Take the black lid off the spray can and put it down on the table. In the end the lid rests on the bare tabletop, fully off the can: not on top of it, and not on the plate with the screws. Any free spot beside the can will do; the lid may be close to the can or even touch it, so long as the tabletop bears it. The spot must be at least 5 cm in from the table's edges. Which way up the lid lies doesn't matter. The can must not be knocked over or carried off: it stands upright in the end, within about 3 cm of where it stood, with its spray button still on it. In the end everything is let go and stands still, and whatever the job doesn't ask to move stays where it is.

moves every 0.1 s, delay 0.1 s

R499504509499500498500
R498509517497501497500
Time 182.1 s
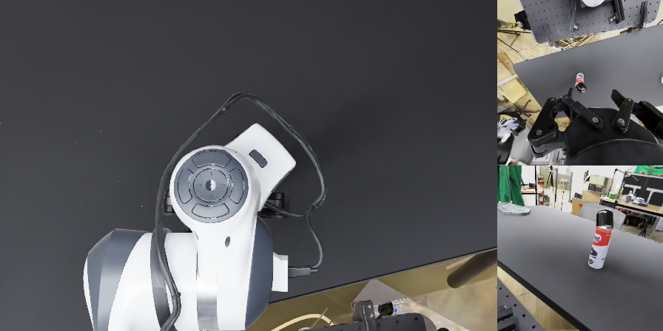C575 R488798318503599516400503503089e485727189

R497517531493501492500
R497523543490503488500
R497530555485504482500
R497537563481505479500
R498544568478505477500
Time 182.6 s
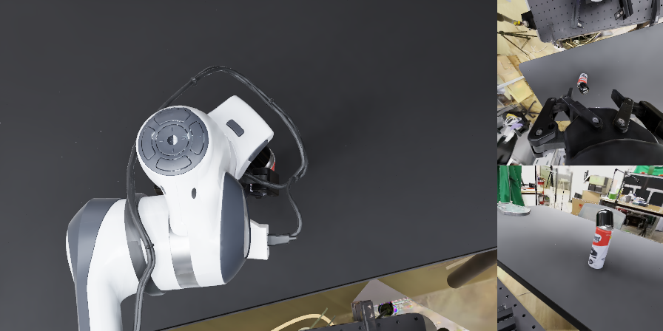C575 R487805327515599508401515504089e483718205

R498549571477506476500
R498552567478506478500
R497551563480506481500
R498544553485505486500
R499536545489505490500
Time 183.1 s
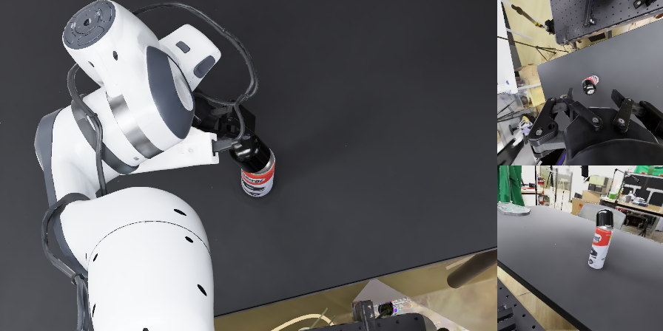C575 R485823347541590484409542501089e480709251

R501523533494504494500
R502512524497503496500
R502502514498502497500
R503495508499501497500
R503492504500501497500
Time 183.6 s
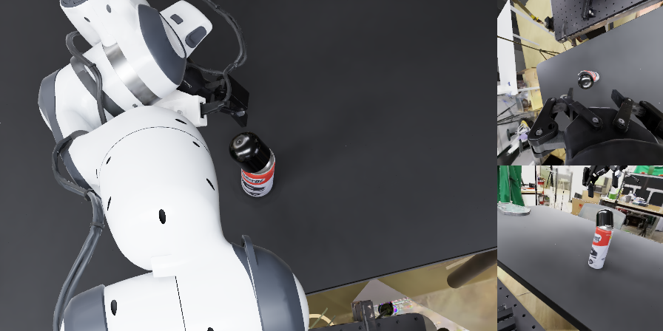C575 R484834357544586477411546500089e481714272

R503492503500501497500
R503493502500501497500
R503493502500501497500
R502495502
R502497501
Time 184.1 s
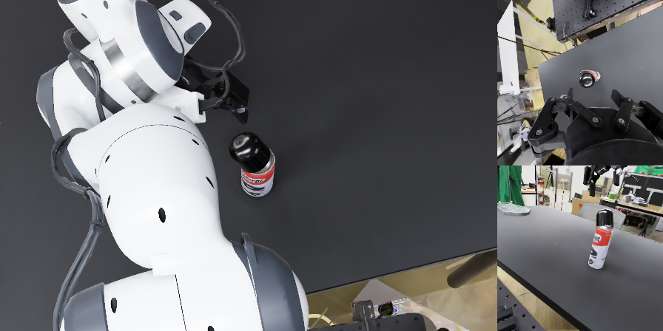C575 R485832357546586477412547500089e481714273

R502499501
hold
hold
hold
hold
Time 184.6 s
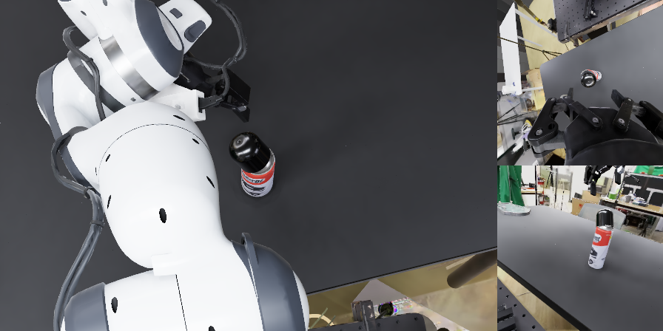C575 R485832358547585476412548501089e481714273

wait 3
R506511496
R512521493
R517531489
R520538487
R522543486
R523545486
R520540487
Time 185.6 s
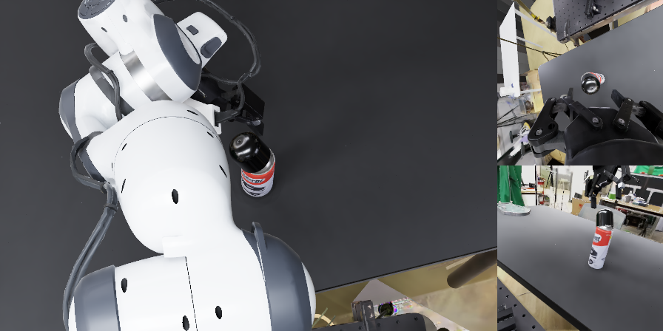C575 R492842355548584475413549500089e482716277

R513527490
R507515494
R502505497
R501502498503499501500
R501501498503499501460
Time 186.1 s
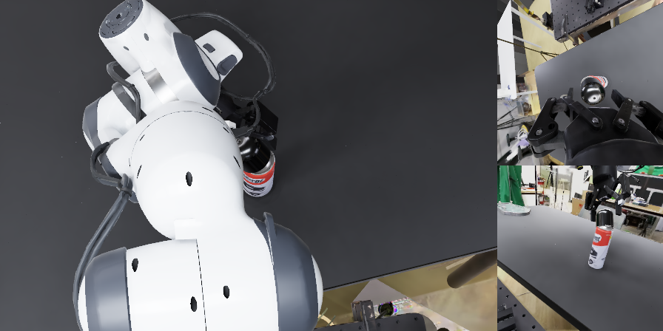C575 R496850352547584474413549500089e484717280

R501501497503499501460
R501500496502499500460
R501499496501499500460
R500497497501500500460
R499497498501500500460
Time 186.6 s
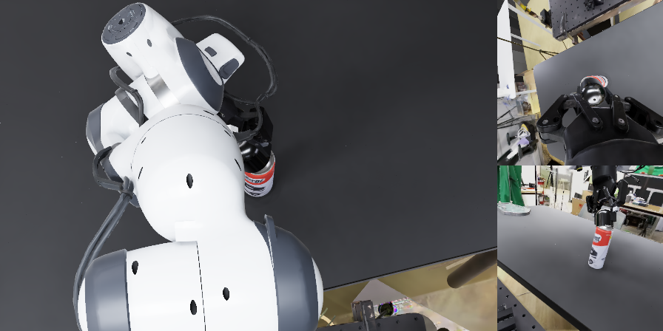C575 R496851352547585476412548501054e484717279

R499498499500500500460
R499499499500500500460
R500500500500500500460
hold
hold
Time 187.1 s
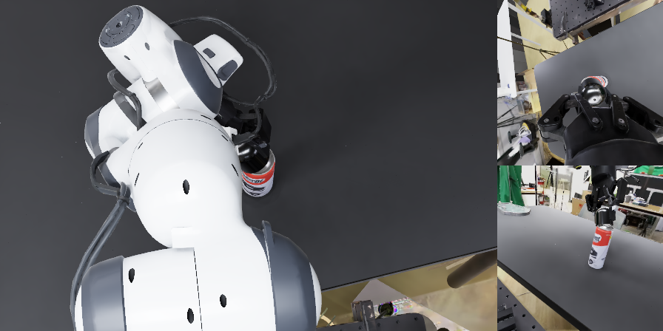C575 R496850352547585477413549501052e483716277

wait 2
R499496500
R499491500
R499482500
R499473500
R499464498
R498457496
R497466495497500501490
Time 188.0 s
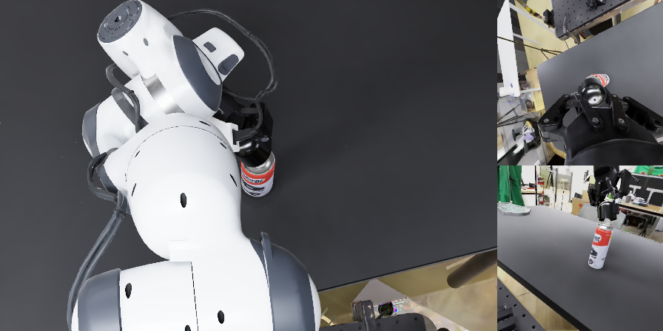C575 R496844353548585479413549502052e483715274

R497477496497500501490
R496489496496500501490
R496496496496500501490
R496499496496500502490
R496499496496500502490
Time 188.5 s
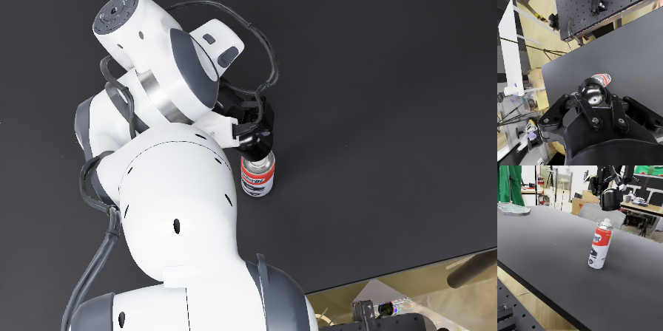C575 R497837353548585479413549503052e482713269

R497499498496500501490
R498498500
R498498503
R498500504
R499501503
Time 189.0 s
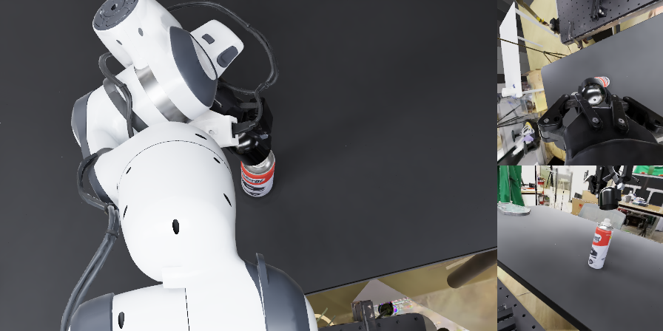C575 R496837351547585476413549501052e482713269

R500502502
R501502501
hold
hold
hold
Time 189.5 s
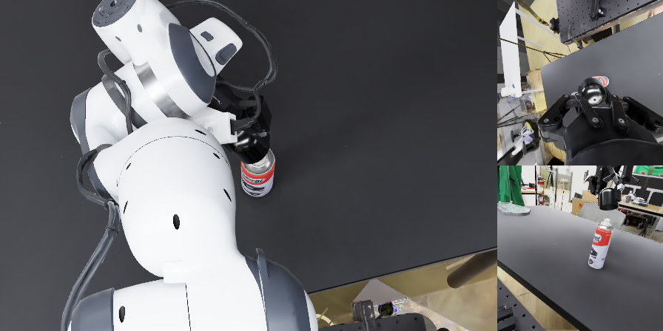C575 R495837352547585476413549500052e482713270

hold
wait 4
R492499505502499502490
R485498511502499503490
R472498521505500508490
R463499528506500511490
